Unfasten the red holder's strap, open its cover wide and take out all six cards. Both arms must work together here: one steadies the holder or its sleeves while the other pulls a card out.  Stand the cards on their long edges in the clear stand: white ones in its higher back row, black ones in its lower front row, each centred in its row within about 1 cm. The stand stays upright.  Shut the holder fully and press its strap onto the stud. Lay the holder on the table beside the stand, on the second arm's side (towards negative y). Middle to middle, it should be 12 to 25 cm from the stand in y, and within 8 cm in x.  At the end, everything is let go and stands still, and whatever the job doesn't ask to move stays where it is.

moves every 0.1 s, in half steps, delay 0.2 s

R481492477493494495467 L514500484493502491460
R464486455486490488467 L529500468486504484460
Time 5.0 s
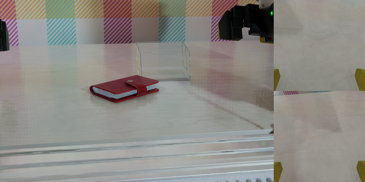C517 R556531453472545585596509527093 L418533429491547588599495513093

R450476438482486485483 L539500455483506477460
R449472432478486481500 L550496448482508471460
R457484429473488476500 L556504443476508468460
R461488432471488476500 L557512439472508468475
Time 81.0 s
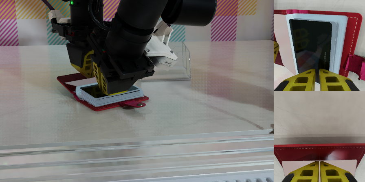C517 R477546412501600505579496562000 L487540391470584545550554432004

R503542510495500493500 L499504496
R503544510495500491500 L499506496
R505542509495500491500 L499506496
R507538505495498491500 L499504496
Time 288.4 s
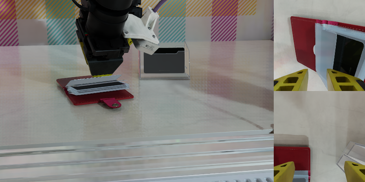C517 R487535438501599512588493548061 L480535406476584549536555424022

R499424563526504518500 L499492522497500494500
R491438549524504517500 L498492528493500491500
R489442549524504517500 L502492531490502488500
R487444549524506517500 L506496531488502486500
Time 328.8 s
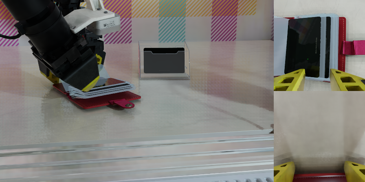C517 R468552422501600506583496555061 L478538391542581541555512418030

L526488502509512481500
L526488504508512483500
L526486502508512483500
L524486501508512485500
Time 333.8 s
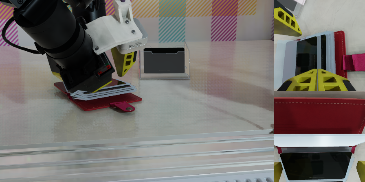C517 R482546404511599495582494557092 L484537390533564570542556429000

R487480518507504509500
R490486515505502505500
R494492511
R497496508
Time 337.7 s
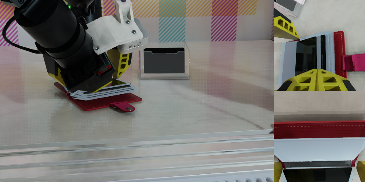C517 R479548408509599494583496556092 L484537390533564569542556428000

hold
hold
hold
hold
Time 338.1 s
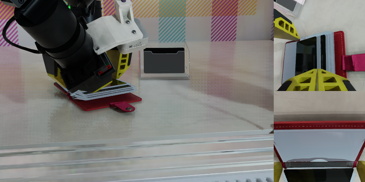C517 R479548408509599494583496556092 L484537390533564569542556428000

hold
R500500500500500500488
R500500500500500500488
R500500500500500500493
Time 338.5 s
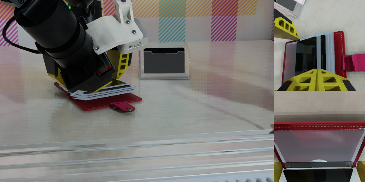C517 R479548408509599494583496556088 L484537390533564569542556428000

hold
hold
hold
R500500500500500500506
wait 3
L500506498
L501512496
R500500502 L500518498
R497500506502500500500 L500518500
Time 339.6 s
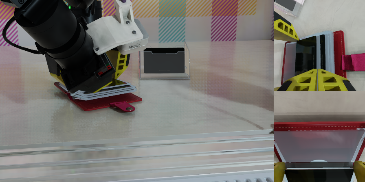C517 R479548408509599494583496556084 L484538390532565569541556428000

R495502507 L502516502
R495504509504500501500 L496522499
R492504511506500503500 L492526497
R492504513506500503500 L486532496
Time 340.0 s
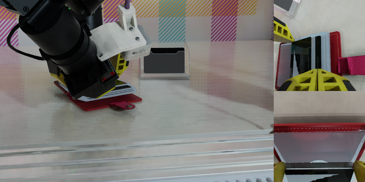C517 R479548408509599493583496556084 L486540390533564569542555428000

R492504511506500503500 L481532493
R492504511 L477536491
R492506511506500503500 L474542486497500508500
R492506511506500503500 L470544486497500510500
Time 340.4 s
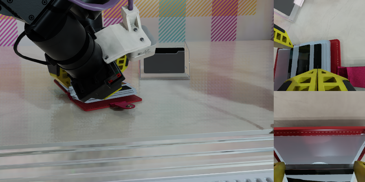C517 R479548408508599494583496556084 L488540391536561570544555429000

R492506511506500503500 L468542483494500511500
R492506511506500503500 L464542483492500515500
R494506511506500503500 L462542483492500517500
R495506509 L462542483492500517500
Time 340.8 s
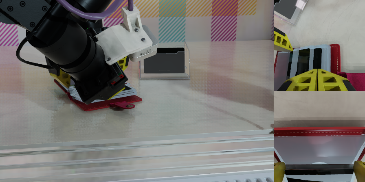C517 R479548408508599494583496556084 L489541392538559571546555430000

R495506509 L462542483492500517500
R497506510 L464542483492500517500
R497506510 L464542483492500517500
R495506509 L462542483491500519500
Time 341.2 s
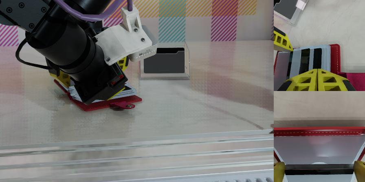C517 R479549408508599494583496556084 L489541392538558572546555431000

R495506509 L462542483491500519500
R497506510 L464542483491500519500
R492504515 L464542483491500519500
R489502519 L464542483491500519500
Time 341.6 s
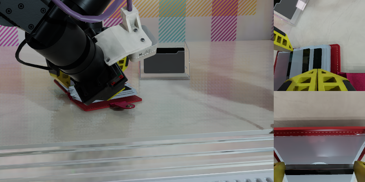C517 R479549408508599494583496556084 L489541392539558572546555431000

R485502524506500503500 L464540483491500519500
R481502532508500503500 L464540483491500519500
R479500535508500503500 L462540483491500519500
R474500543509500505500 L462540483491500519500
R471500548513500508500 L462540483491500519500
R468498552515502510500 L462542483491500519500
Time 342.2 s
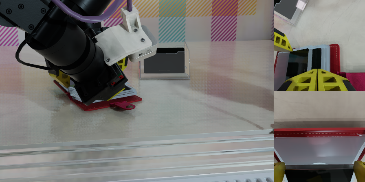C517 R479549408510599492582496557084 L489541392539558572546555431000

R466498556517504510500 L466538483491500519500
R465498560517504510500 L466538483491500519500
R463496561518506513500 L468538483491500519500
R465496562520504513500 L470534486492500517500
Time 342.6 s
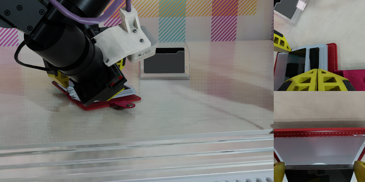C517 R477549410511599490581496558084 L489541392538558572546555431000

R472496553517504510500 L474530486492500515500
R476496541515502508500 L479522491494500511500
R478496539515502508500 L479522491494500511500
R479496537515502508500 L479520491495500509500
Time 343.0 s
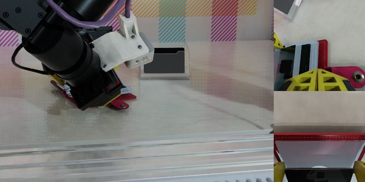C517 R475549413510599492582496557084 L488543391537560571545556430000

R479496537515502508500 L481520491495500509500
R479496537515502508500 L481520489495500509500
R481496538515502510500 L483520490495500509500
R481496536515502510500 L483520492495500509500
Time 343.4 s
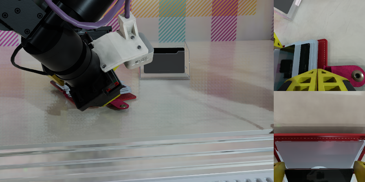C517 R475549413510599492582496557084 L487543391537560571545556430000

R481496536515502510500 L481520491495500509500
R481496536515502510500 L481520491495500509500
R488496525509502505500 L491506491495500509500
R494498511506502503500 L499494490495500509500
R497498508504502503500 L495484489493494519514
R499498504502502500500 L492474487492488525506
R499498504 L495470493496484526506
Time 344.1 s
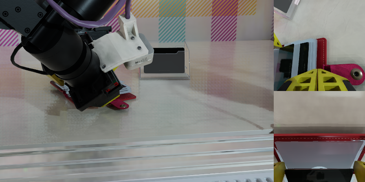C517 R475549413510599492582496557084 L487543390534563570543557429002

L496470497501480524500
L503460508507478519500
L508456515510478518500
R502496500 L508452527508470517500
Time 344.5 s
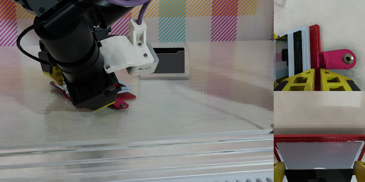C517 R474549414509599493582497557084 L485543386517572567535560428006

R502496498 L509450536503464519500
R502496498 L506450541499460518514
R502496498 L496454542497462520514
R502496498 L491460537500468514507
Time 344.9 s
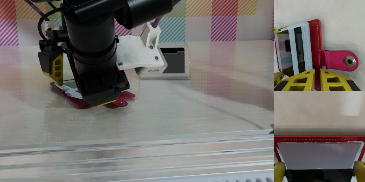C517 R474549414509599493582497557084 L486541388498576565534562429013

R502496498 L487466535502470514500
R502496498 L491470533502472514500
R502496498 L499468536502472512500
R502496498 L497468534503476506500
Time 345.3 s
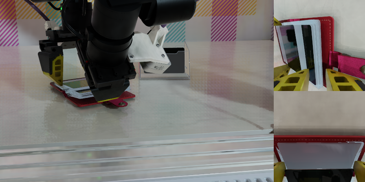C517 R474549414509599493582497557084 L484540391481579558535561429020

R503496496 L494470527502480502500
R503498496 L493472523502484500500
R503498494 L501474522503490496500
R503498494 L505476523507492495500
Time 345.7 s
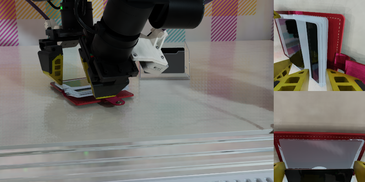C517 R474549415509599494583496556084 L482539393469580552538560430020

R503500494 L507476523507494495500
R503500494 L509476523509494495500
R503500494 L513476524511496493500
R503500494 L514476526511496491500
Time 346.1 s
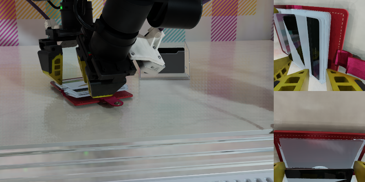C517 R474549415508599494583496556084 L481539392467580550538559429020

R505500497 L514478526511496491500
R503500496 L513482520511498493500
L512486514509500495500
L509490507506500497500
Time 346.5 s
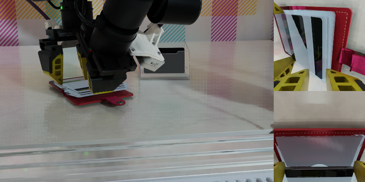C517 R475549415509599494583496556084 L482538394467580550540560431020

L508494503
L508496501
L506498501
L506498501
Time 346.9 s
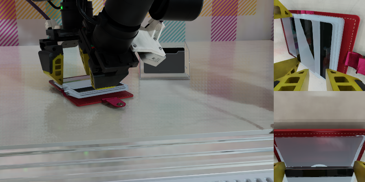C517 R475549414509599494583496556084 L482537395467579552541561433020

L504498501
L504498501
L504498501
L504498501
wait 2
L499500508
L496502516
L496506516
L494510513
L493518507
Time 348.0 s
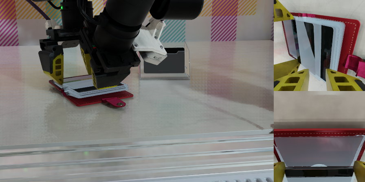C517 R475549414509599494583496556084 L483537396468579553543561434020

L494524503497504504500
L492532499495504505500
L487538494495504507500
L483540492492504511500
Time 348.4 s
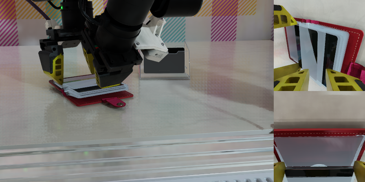C517 R475549414509599494583496556084 L484537398471579554546561435020

L482544487492504513500
L482546487492504513500
L482548485492504513500
L482550483490504513500
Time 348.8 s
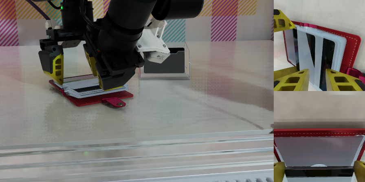C517 R475549414509599494583496556084 L485539399472579555546561436020

L480550481490504513500
L480550481488504512500
L479550479486504512500
L479548479486504512500
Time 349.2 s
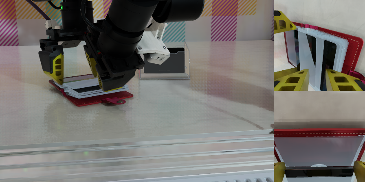C517 R475549414509599494583496556084 L485539399471577557546563437020

L479548479486504512500
L479548477486504512500
L481546479486502512500
L481546479484502510500
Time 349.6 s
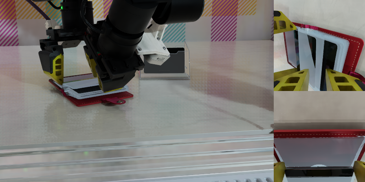C517 R475549414509599494583496556084 L485539399471577558545564438020

L481546479484502510500
L483546477482502510500
L481546477482502510500
L478552473482502510500
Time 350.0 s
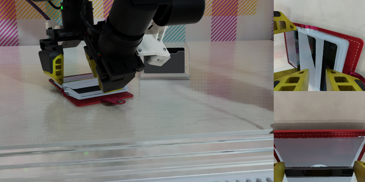C517 R475549414509599494583496556084 L485539399471576558545565438020

L476558468482502510500
R497500508502500502500 L472564466482502510500
R492500515505500505500 L469568463481500507500
R485500522507498505500 L469566461479500507500
R480500529509498507500 L471564464477498507500
R472500539513498510500 L469564463473498506500
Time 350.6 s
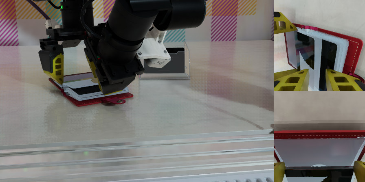C517 R475549414509599494583496556084 L485540399471573562543568440020

R467500546518498513500 L469564463473498508500
R464500556520500515500 L471564462471498508500
R461500561522500515500 L471564462471498508500
R458500567524502517500 L471562462471498508500
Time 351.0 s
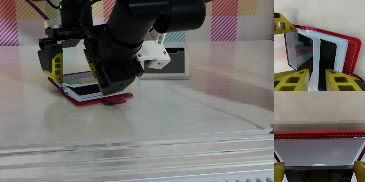C517 R475549414510599493582496557084 L485540399472572563543569441020

R458500571526502518500 L471564460471498508500
R457498575527504520500 L471564460469498508500
R455498578529504520500 L471564460469498508500
R452498582531504521500 L472564458469498508500
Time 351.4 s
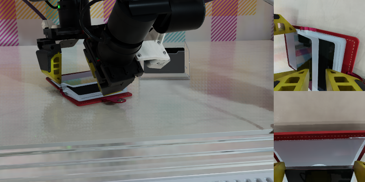C517 R474549415511599492581496558084 L484540399471572564543569442020

R452498586533504523500 L472564458469498508500
R454498584531506523500 L474564458469498508500
R456498583531506523500 L474564458469498508500
R456496583531506523500 L474564458469498508500
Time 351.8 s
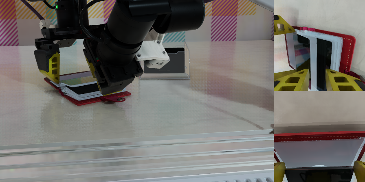C517 R473549416510599493580496559084 L484540400471571564543569442020

R459498579531506521500 L474562456469498506500
R459498579531506521500 L474562456469498506500
R459498579529506520500 L476562456469498506500
R459498579529506520500 L476562456467498505500
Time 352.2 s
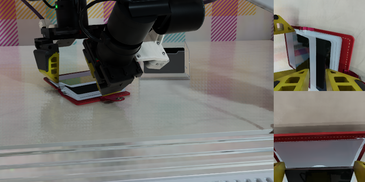C517 R472549416510599494581496559084 L484540400471571564543570442020

R461498575529506520500 L478562457467498503500
R468498568528506518500 L482560457467498502500
R469500566526506518500 L484560457467498502500
R469500566526506518500 L484560457465498501500
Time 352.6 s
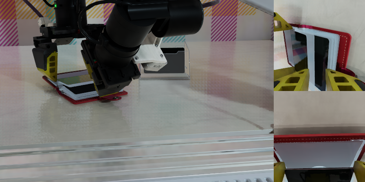C517 R471548418508600495581496559084 L483540400469570564541571443019

R469498566526506516500 L484560457465498501500
R469498566526506516500 L484560457467498502500
R480498544520506513500 L485542466467498502500
R493498521515506508500 L486526474469498504500
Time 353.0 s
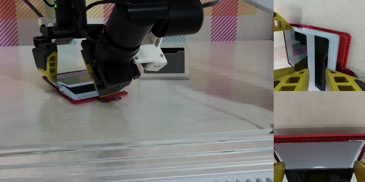C517 R471548418508600496581496559084 L483540400469570564541571443019

R498500514515506508500 L494512473474502500491
R499500508513506508500 L502498470480508499491
R497500508511504508500 L510492459489518492485
R497500508509504505500 L513484451496526483489
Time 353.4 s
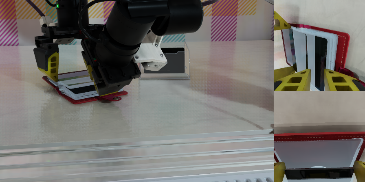C517 R471549418505600498581497558084 L483541399470573562543568441011

R497498510508504503500 L522482441498532471500
R499498508506504501500 L540476447498534459500
R504498499504504499500 L555478453491528452500
R509498493502506498500 L560482458483524451500
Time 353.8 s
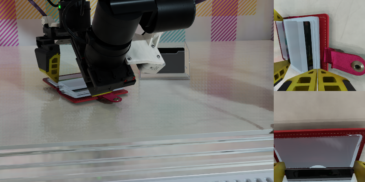C517 R472549418504600499582497558084 L483540391483575563540564434000

R511498493502506498500 L551488469483518463500
R518500484499506496500 L545494470474514466500
R521500477497506495500 L542498474470512470500
R519500478497506495500 L536496475472510472500
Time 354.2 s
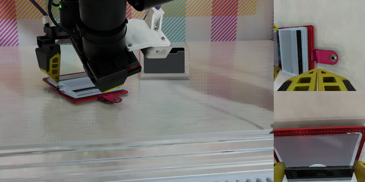C517 R473549416505600498582497557084 L488538387502581559546552428000

R512496484 L532494484475508474500
R512494484 L530490490479506479500
R515494480498504498500 L529488494481504479500
R517494476497504495500 L531486496482504481500
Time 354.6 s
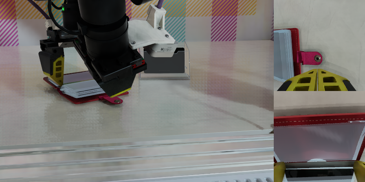C517 R475550414506600497582497557084 L490540384509587548548538421000

R515492476 L530488500473504476500
R518492470497504495500 L526490502463504473500
R516492474497502495500 L520492499467504477500
R511492477 L521490491478508483500
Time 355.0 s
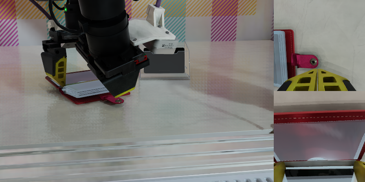C517 R476550413507600497583496556084 L492540385515591540553526419000

R509492481 L520490485485512490500
R509492481 L518490486491510493500
R509492481 L516488490493510493500
R506492483 L515488492495508495500
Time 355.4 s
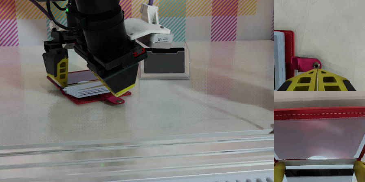C517 R477550413507600496583496556084 L492540386519592533555518418000

R506492485 L511488493497506495500
R504492486 L508488497499504496500
R504492486 L502492498
R504492486 L502492500
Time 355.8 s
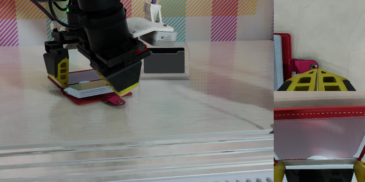C517 R477550412507600496583496555084 L493540385522593531553515416000

R504492488 L502492500
R501492492 L502494502
R501492496 L500496502
R500494502
